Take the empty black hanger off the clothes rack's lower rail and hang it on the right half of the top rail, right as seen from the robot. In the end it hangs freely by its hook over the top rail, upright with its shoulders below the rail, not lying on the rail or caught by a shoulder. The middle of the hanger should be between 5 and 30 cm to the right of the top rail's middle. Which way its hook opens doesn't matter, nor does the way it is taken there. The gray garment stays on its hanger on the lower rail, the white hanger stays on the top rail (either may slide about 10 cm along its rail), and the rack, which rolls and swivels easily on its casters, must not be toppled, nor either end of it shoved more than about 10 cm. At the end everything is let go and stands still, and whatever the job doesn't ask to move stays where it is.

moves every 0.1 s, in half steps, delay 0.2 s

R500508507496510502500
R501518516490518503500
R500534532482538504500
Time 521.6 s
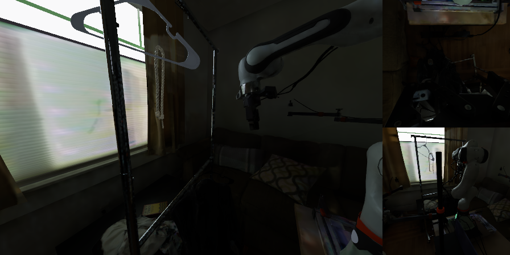C511 R577533389508597475437486424085e641457311

R496546547475552507500
R493556561469566510500
R489560573466574510500
R487562580466578510500
R485562583465578507500
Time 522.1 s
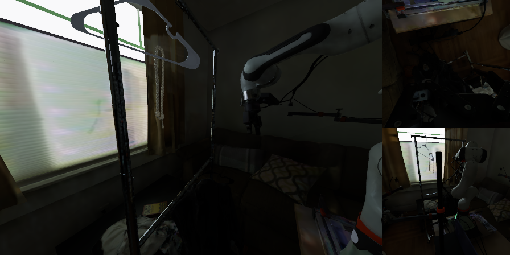C511 R578542395495592461419473448085e637457317

R485560583465578507500
R484560584465578507500
R486560586465578507500
R488560585464578506500
R490560586464578506500
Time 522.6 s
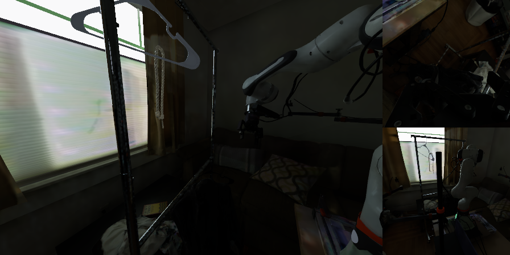C511 R578555407467580450408461499085e628458331

R492562587464578506500
R492562587464578506500
R493562586463578508500
R494562587463578508500
R496564585463580508500
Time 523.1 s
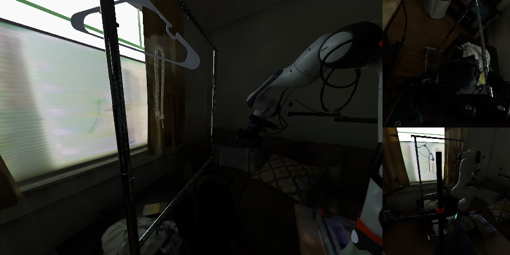C511 R577568421436564458426462555085e622464345

R498566582463580508500
R499566578461578507500
R499566573461578507500
R501564574460578508500
R502560570463574508500
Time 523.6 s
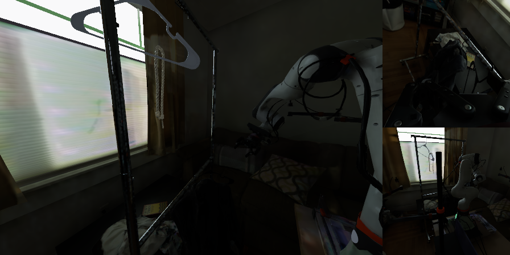C511 R576580434419554478460475588085e619469354

R502556566465570507500
R502548556470560508500
R500538549474552506500
R499528539479542505500
R500520532482534504500
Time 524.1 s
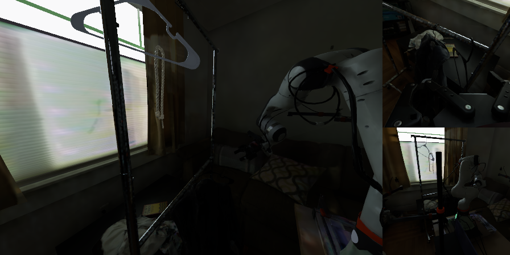C511 R577591445412548503499492600085e616473360

R499510522488522503500
R501502513493514503500
R500500510496510502500
R500498507496508502500
R500498507496508502500
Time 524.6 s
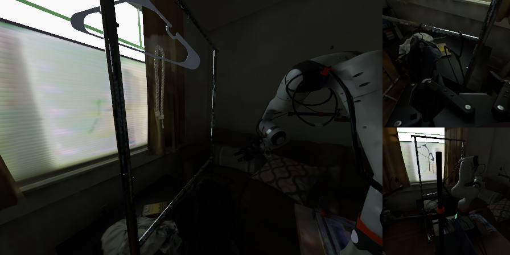C511 R577594448412547510511498599085e615474361

R500498507497508500500
R499498504497506500500
R499496502
R500494500
R500494500
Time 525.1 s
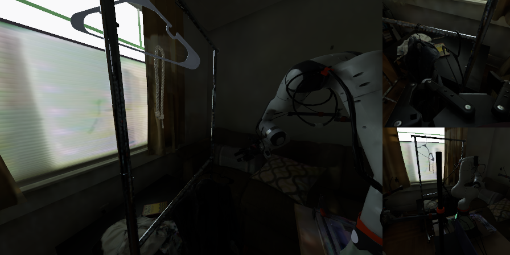C511 R576594449413547512514500599085e615474362

R500494500
R498494499
R498494499
R500496497
hold
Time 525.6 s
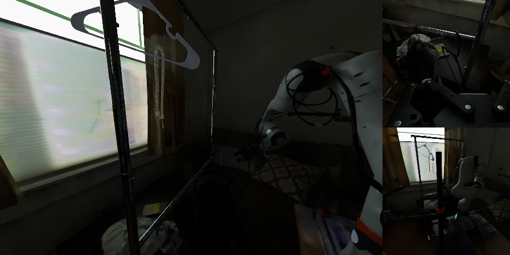C511 R576594449413547512514500599085e616474361

hold
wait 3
R491518509502494501500
R484536516500488503500
R467576533500478507500
R454610551502468511500
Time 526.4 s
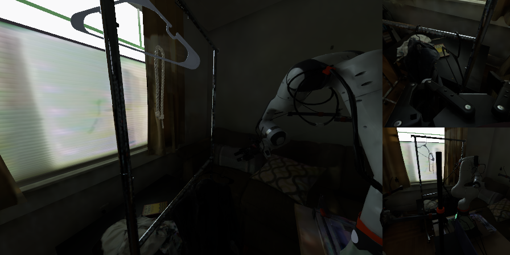C511 R576594449412547512514500599085e615477364

R443646563502458514500
R436672570501452516500
R431676559500454514500
R429672545501458513500
R434646524500468510500
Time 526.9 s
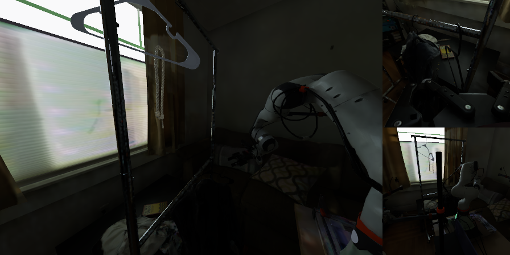C511 R566612458409541498497500600085e612493378

R438620507500476507500
R451586500501482506500
R462560498502486504500
R480538500502490504500
R492528501502492504500
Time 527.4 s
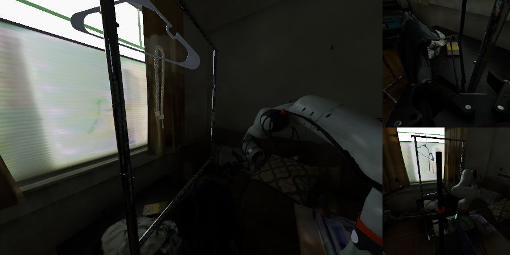C511 R554631460409539487487501599085e609515388

R496522499502494504500
R498522499502494504500
R498522496500494503500
R498522496500494503500
R499520494500494503500
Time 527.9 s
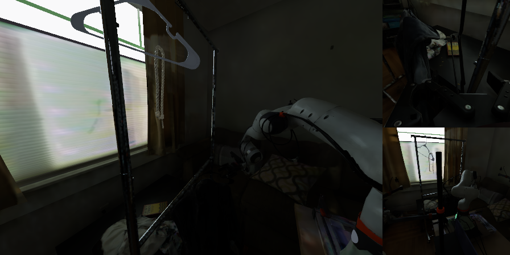C511 R553632460409539487486500599085e608518389

R499512494500496503500
R501504498
hold
R503494502
R503494500
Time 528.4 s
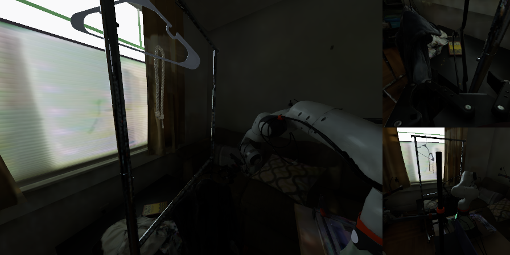C511 R553636460409537485484500599085e608521389

R501496498
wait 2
R500498497
R500498497
R500498497
R500498497500500500460
R500498497500500500460
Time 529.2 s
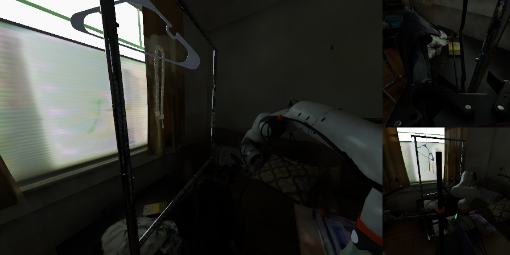C511 R553635460408537485484500599083e609521390

R500498497500500500460
R501498496500500500460
R501498496500500500460
R501498496500500500460
R501498498500500500460
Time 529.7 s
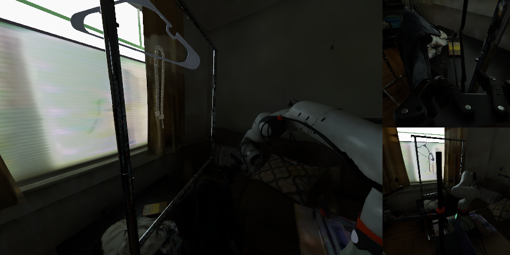C511 R553635460409537485483500599044e608521389

R501498498500500500466
R501498498500500500476
R501498498500500500485
R500498500500500500493
R500498500500500500494
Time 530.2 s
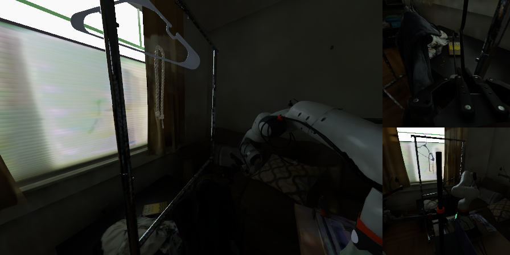C511 R553635460409537485484500599007e608520389

R500498500500500500494
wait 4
R500482500
R500462500
R504442501
R510428500
R543440501
R574458503
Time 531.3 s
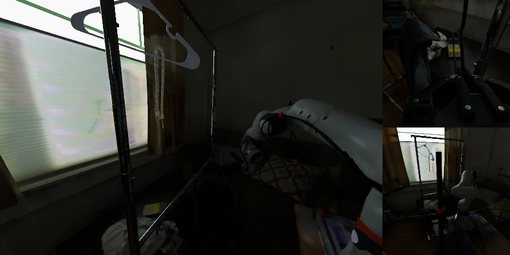C511 R554627461408536486484498599007e610516388

R611470486495506497494
R636474472494512498494
R652468442496522499494
R658458416497530500494
R656448398499536502494
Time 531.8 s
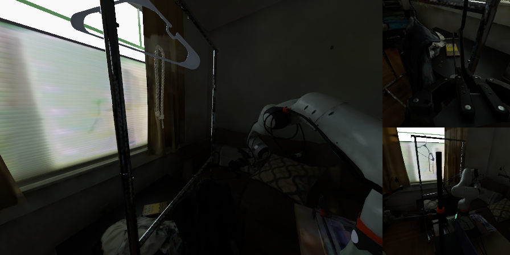C511 R572622460408538491490499600007e614507386

R651438389499538502494
R642428390500540503494
R639422395500540503494
R613392404502538501494
R588364411502534501494
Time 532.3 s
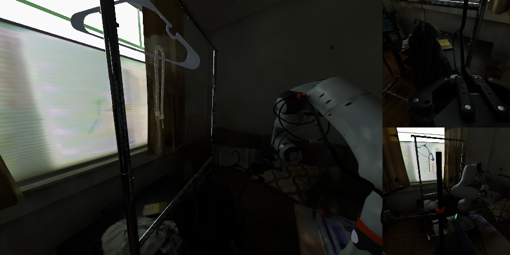C511 R603615442408538513514500599007e625489377

R539332427500522500494
R503312441501512498494
R475302455499508494494
R462300463497506493494
R458298470497506493494
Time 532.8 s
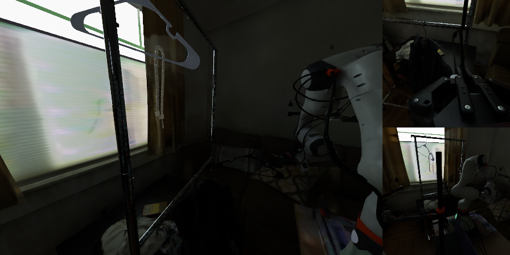C511 R613588429410534527528499596007e634469353

R460298474497506493494
R463300479497508493494
R462302485497510493494
R460306491499510492494
R459308495499510492494
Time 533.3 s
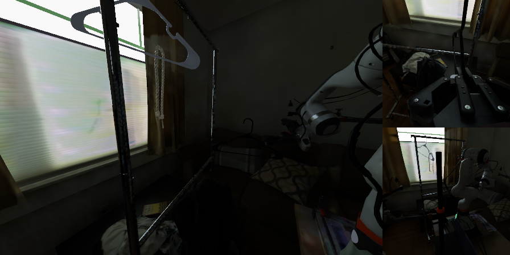C511 R602552424410534527528501596007e643458314

R464312499500510490494
R466314503500512490494
R470312508500512490494
R470310515500514490494
R468310517500514490494
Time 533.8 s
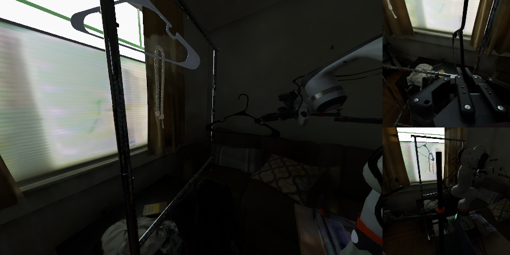C511 R591518420410533527529501596007e648462288

R466310520498514489494
R464308523498514489494
R463306525497514490494
R459306527499514492494
R456306527499512492494
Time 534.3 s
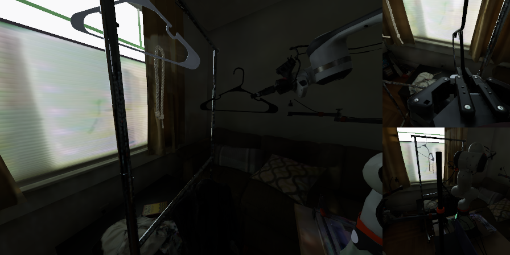C511 R581484418411534529531500595007e648465279

R453306525499512492494
R449304527497510493494
R446314528496508492494
R446322530495508494494
R451346534495506494494
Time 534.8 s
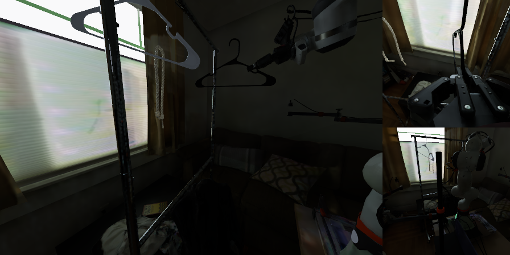C511 R573450415412534534535499594007e645464281

R457366536495506494494
R466396537496506495493
R473418535497506493494
R480444532497506493494
R486462530496504495494
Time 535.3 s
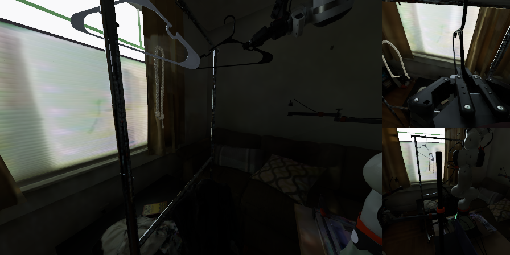C511 R566429416413535534536499593007e642461288

R490474527496504495494
R493478524496504495494
R495480524498506496494
R497478522498506496494
R494478518
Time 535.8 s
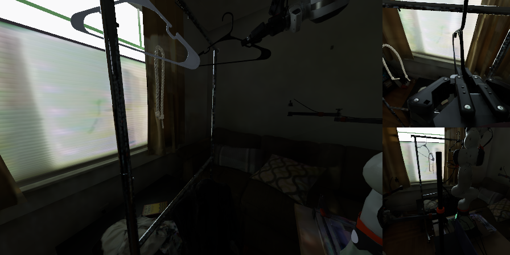C511 R565427417413536534537500593007e640460291

R495478514
R497480505
R500486500
R504492498
R505498496
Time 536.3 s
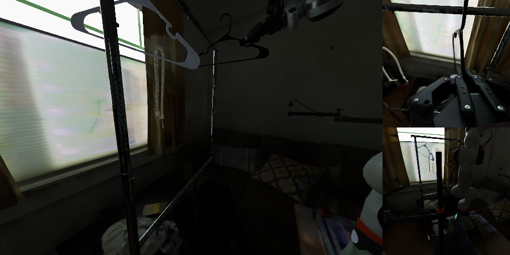C511 R564424420414537536538500592007e639459294

R504502498
R502504497
R501504498
R500504497
R500504497
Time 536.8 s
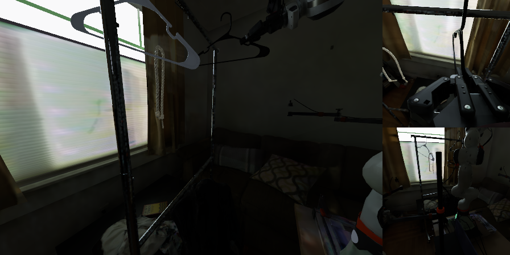C511 R564423420415537536539500592007e639459294

R500504497
R501504498
R502504497
R502504497
R502502497
R501502496
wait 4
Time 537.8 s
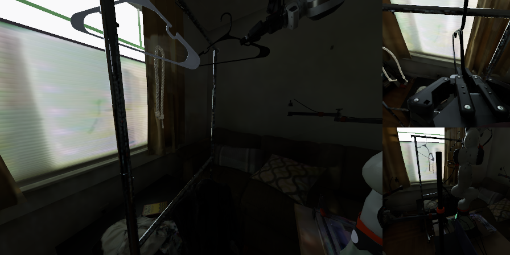C511 R564424419415538536539500592007e639459294

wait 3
R483504510
R467510518
R442520530
R423524543
R408526553503500502494
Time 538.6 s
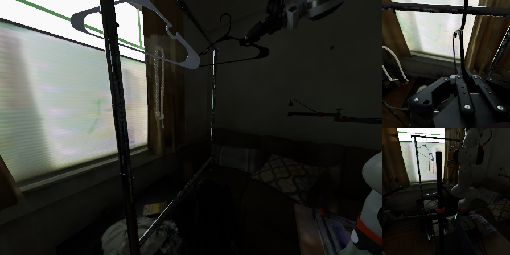C511 R562426419415538535538500592007e639459294

R404526555
R412528551
R423530546505500503494
R448530532505500506494
R468532521505500506494
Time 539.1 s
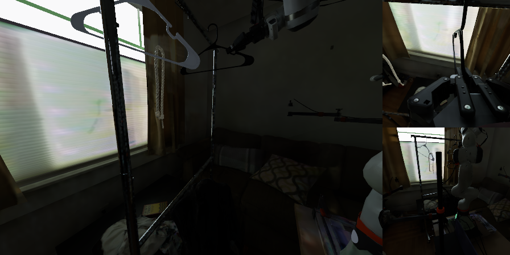C511 R546434427415540535538499592007e635457299

R485528511504500505494
R493524507504500505494
R493516503504500505494
R494512498504500505494
R494504498504500505494
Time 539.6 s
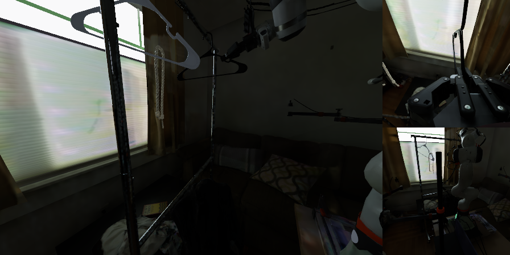C511 R543441430415540536538499592007e635457301

R495502497504500505494
R495500497
R495500497
R497500498
R497500498
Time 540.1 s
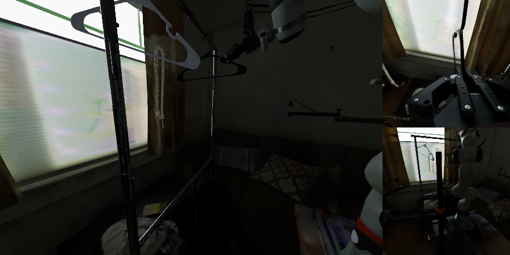C511 R543441430415539536539499592007e635457300

R498500496
hold
hold
hold
hold
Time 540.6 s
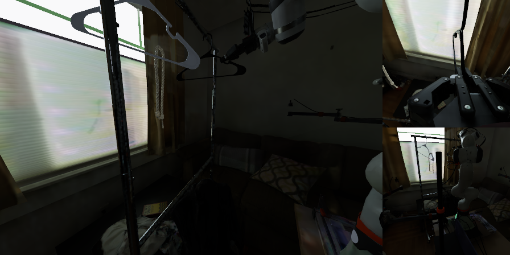C511 R542442429415537536539498592007e635457300

hold
hold
hold
R500500503500500500540
R500502503500500500540
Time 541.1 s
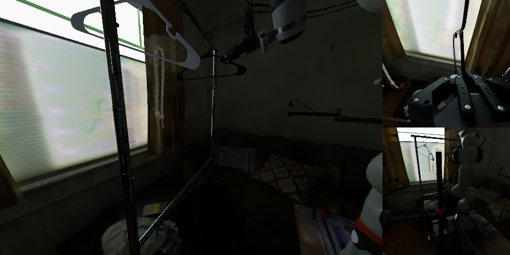C511 R542442429414537536538498592007e636457300

R500502503500500500540
R497500500500500500540
R510484493500500500540
R524470487500500500540
R551448477500500500539
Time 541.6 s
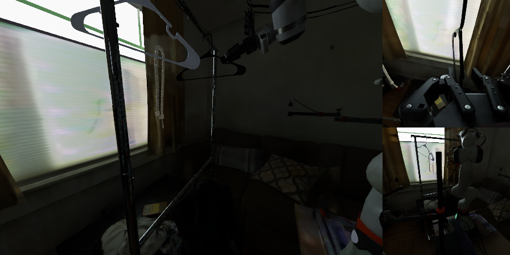C511 R543442429414537536538498592045e636458299

R572430465498500499530
R586422458497498498521
R593420456495500497513
R581432462495500494500
R569444468493502493500
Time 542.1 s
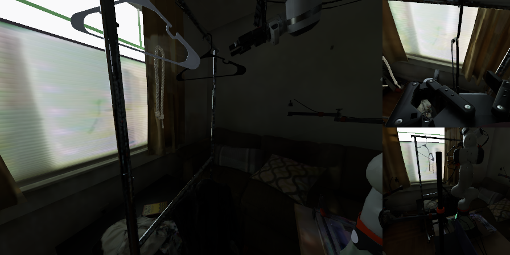C511 R557428423413533537538497593085e639458295

R548462480493502493500
R535476488491502491500
R521490498491502491500
R512498501491502491500
R507502505491504491500
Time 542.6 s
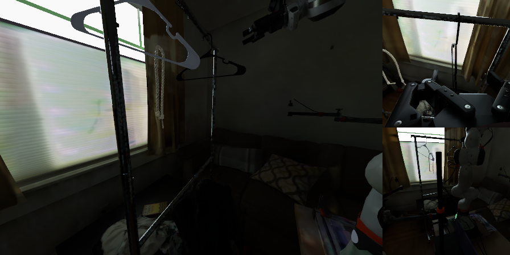C511 R565421419413533536537496593085e641459293

R504504505491504491500
R504504505493504493500
R503500507495502494500
R500500507496502495500
R498500506
